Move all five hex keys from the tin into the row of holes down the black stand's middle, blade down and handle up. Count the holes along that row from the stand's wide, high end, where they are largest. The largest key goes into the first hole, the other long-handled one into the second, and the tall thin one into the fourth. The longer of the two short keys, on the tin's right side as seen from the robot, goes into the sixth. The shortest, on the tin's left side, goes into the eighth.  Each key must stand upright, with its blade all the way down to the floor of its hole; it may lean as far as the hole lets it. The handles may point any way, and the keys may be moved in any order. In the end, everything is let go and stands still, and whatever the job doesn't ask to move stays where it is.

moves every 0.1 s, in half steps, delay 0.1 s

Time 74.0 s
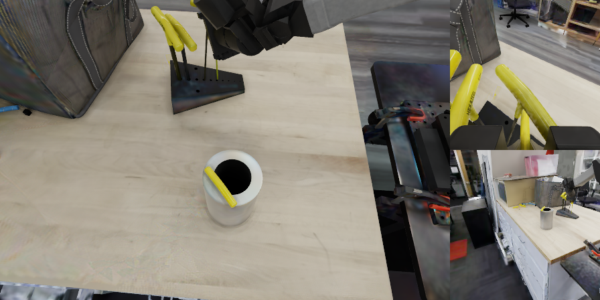C563 R495608371463551577589495546010

R504514495498496495490
R500516496496500498490
R498520495
R496524494498500499490
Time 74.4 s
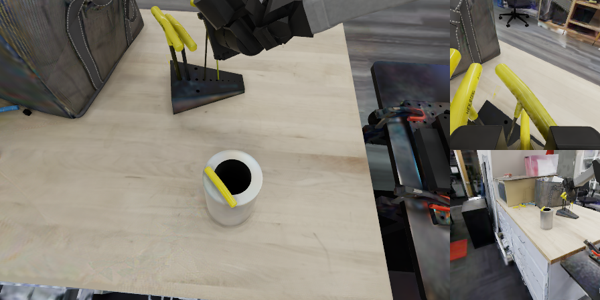C563 R495609371463552577588494546010

R496528494
R496532494499498497490
R496536494
R496542494497496497490
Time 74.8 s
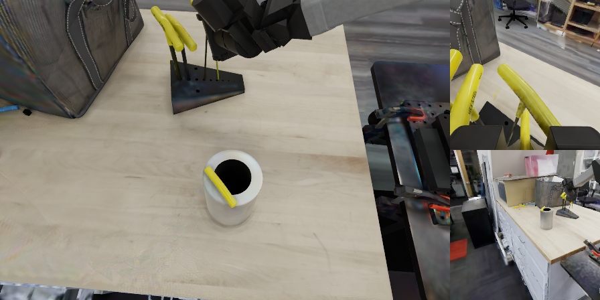C563 R494609371463550578589494546010

R499544493496496494490
R502546492494496493490
R503544493494496493491
R504544491494496493491
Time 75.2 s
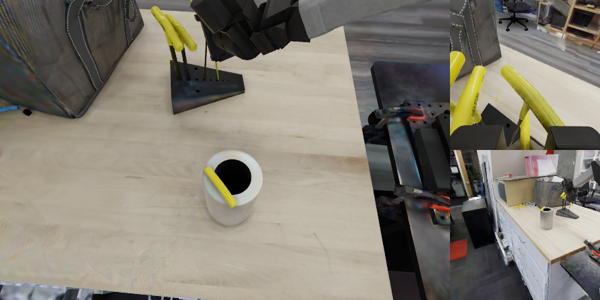C563 R493609371463549579589494546010

R504544491494496493491
R504544491494496493491
R506544492495496491491
R500500500500500500491
hold
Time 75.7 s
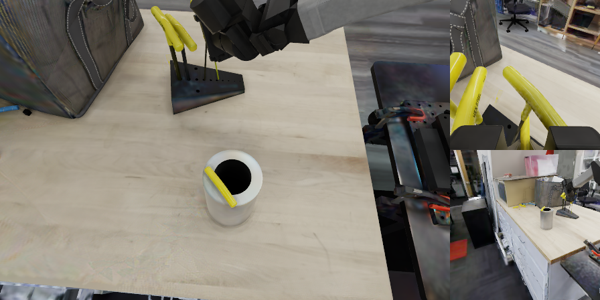C563 R493609371462548579589495546010

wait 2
R510486502498498508491
R520468505497496516491
R522470504498496514491
R519470498496496509491
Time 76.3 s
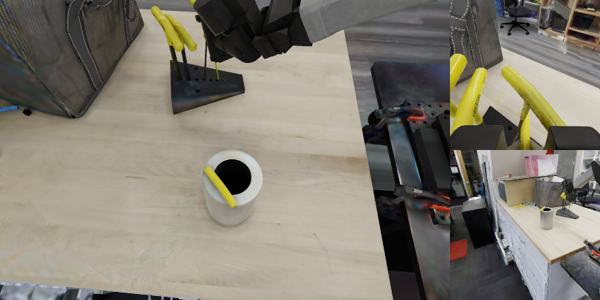C563 R493609371461546579589497546010

R512474499495496511491
R509476495496494514491
R511482496495492515491
R512488499493492515491
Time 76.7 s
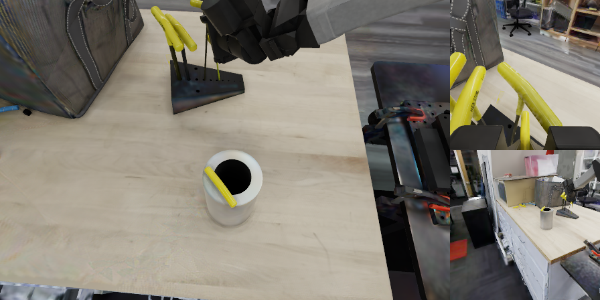C563 R494609371458545579588499547010

R510488498492494512491
R507488499494494508491
R506488496495496506491
R506488496493496506491
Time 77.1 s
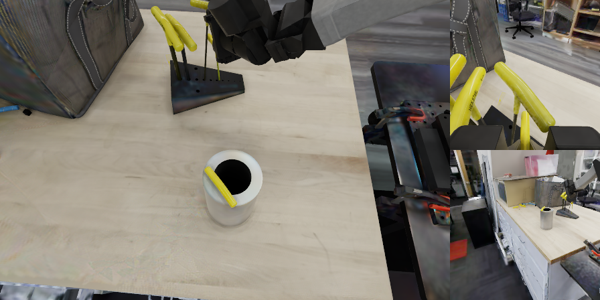C563 R494609371456544579588501548010

R507488499493496506491
R505488498493496506491
R506488496495496506491
R503488497497498505491
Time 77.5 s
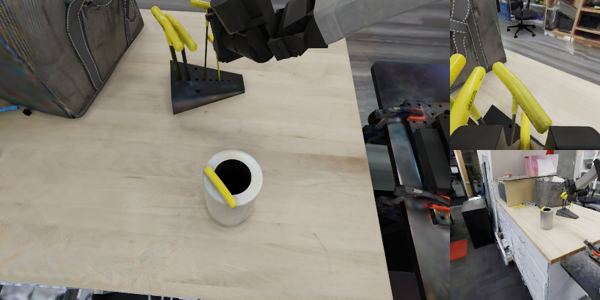C563 R495609371455545577587503549010

R501488498
R499488502
R497488501
R499490502
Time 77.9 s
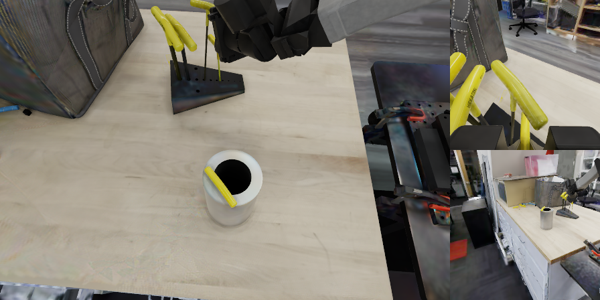C563 R496609370454546576587504550010

R497490501
R497490501
R499490502
R499490502
R499490502
R499490502
R499492502
R499492502
R501492503
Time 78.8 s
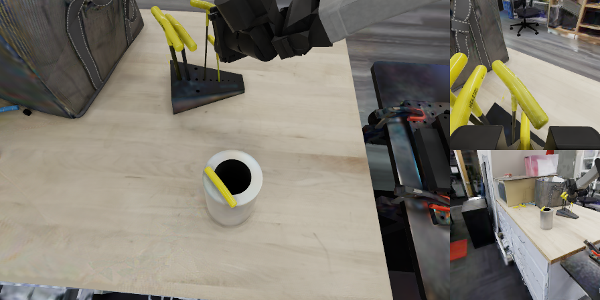C563 R495608370453546575586505550010

R501494503
R501494503
R501494503
R501494503
R501494503
R502496505
R501498503
R501498503
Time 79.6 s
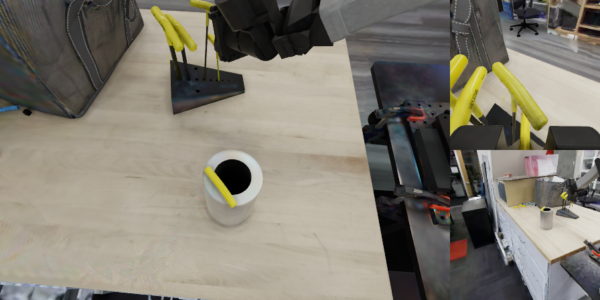C563 R495608370453545576586506550010

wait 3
R497496501
R497494503499500502491
R496492505
R496490505500500504491
R494490504
R494494504
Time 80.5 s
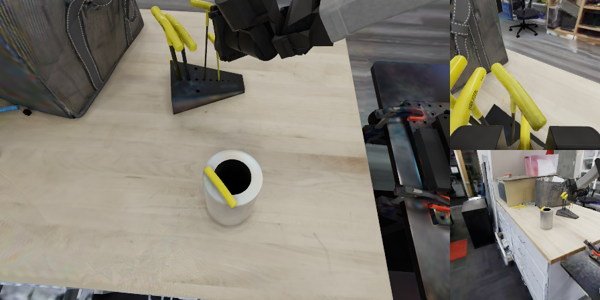C563 R495608370453545576587506550010

R496496505
R496496505
R497498503
R497498503
R498498504
R497498503
R497498503
R498498504
R498498504
R497498503
R497498501
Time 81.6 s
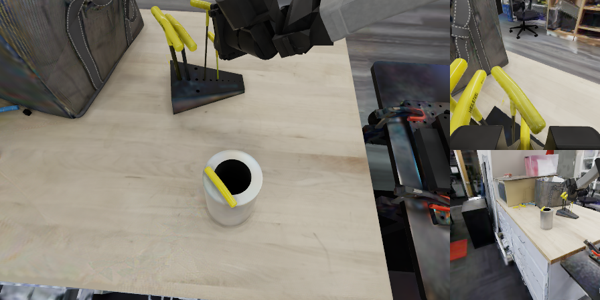C563 R495607371453544576587506549009

R496498500
R496498498
R496498498
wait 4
R498504499
R498508499
R498512499
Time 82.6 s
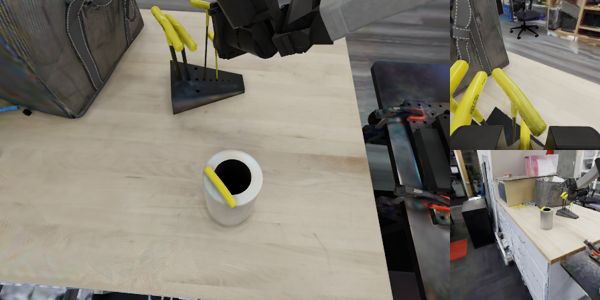C563 R495607371453544576586507550009

R501518498
R501520498496502498491
R502522496493504501491
R503522497498500495491
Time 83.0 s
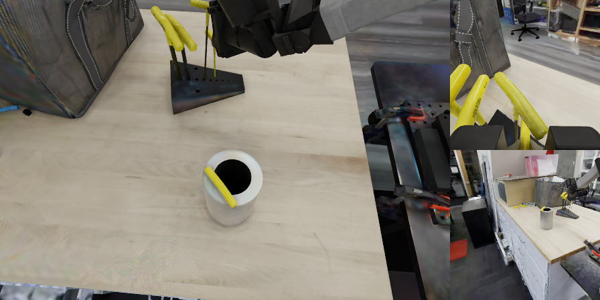C563 R494606371452543576586509550009

R507524499501496487491
R505524498499500493491
R502524496496504500491
R505524498498502495491
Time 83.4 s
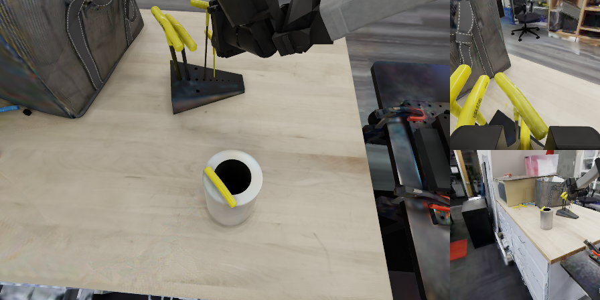C563 R494606371452543576586509550009

R506526501503498488491
R504524500499500493491
R501524498496504500491
R503526499498502495491
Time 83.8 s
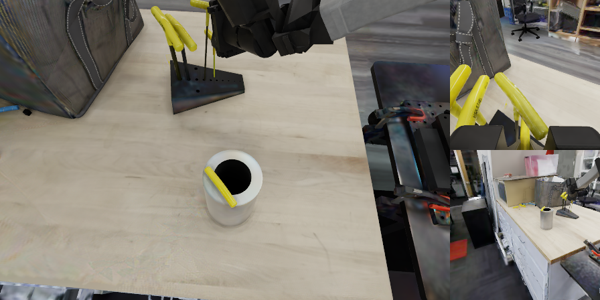C563 R494606371452543576586509550009

R506526501503498488491
R503526499499500493491
R501528498496504500491
R503528499498502495491
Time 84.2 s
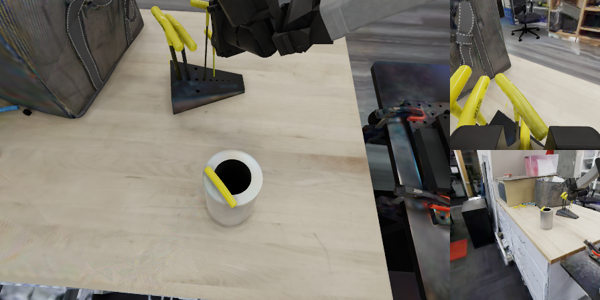C563 R494605371451543576586509550009

R504530500503498488491
R503530499501500494491
R499530497496504500491
R503534499498502495491
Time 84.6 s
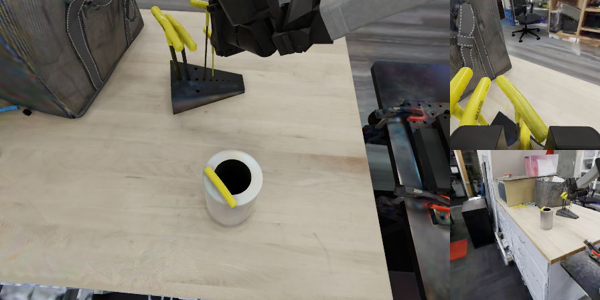C563 R493605371451542577586510550009

R509534500502498486491
R505536498498500490491
R503536497495504497491
R505534498497502492491
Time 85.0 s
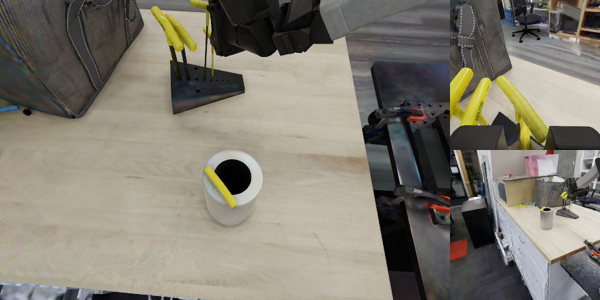C563 R493605371451542577586510550009

R511536501501498483491
R508536497498500490491
R506536496495504497491
R508538497498502490491
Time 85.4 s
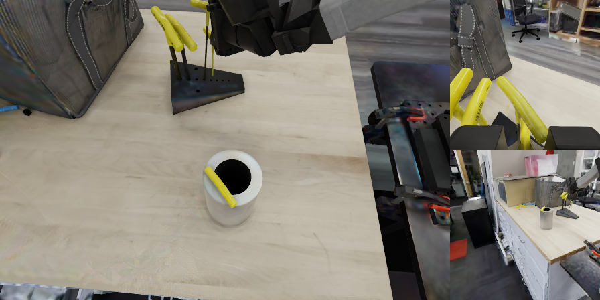C563 R493605371451542577586510550009

R513538500501498483491
R512540499500498485491
R510544498499500488491
R507548494499500488491
